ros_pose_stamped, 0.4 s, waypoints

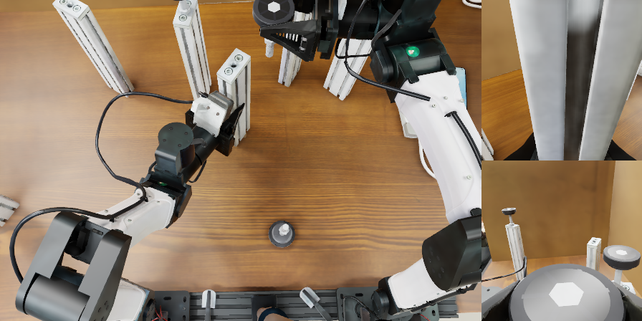R 399 -8 433, 9 100 0, 99 -9 -4, 57. L 387 50 174, 80 -56 -21, -58 -82 0, 30. Camera 28 32 911, 31 1 -95, -2 -100 -2
right_pose: {position: {x: 0.3991, y: -0.0075, z: 0.4335}, orientation: {x: -0.534, y: -0.466, z: -0.511, w: 0.487}}
right_gripper: {position: 0.0571}
left_pose: {position: {x: 0.3867, y: 0.0505, z: 0.1742}, orientation: {x: 0.741, y: -0.233, z: 0.600, w: 0.191}}
left_gripper: {position: 0.0302}

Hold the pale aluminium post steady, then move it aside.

right_pose: {position: {x: 0.3923, y: -0.0010, z: 0.4367}, orientation: {x: -0.506, y: -0.492, z: -0.503, w: 0.499}}
right_gripper: {position: 0.0435}
left_pose: {position: {x: 0.3809, y: 0.0506, z: 0.1724}, orientation: {x: 0.740, y: -0.235, z: 0.599, w: 0.196}}
left_gripper: {position: 0.0136}
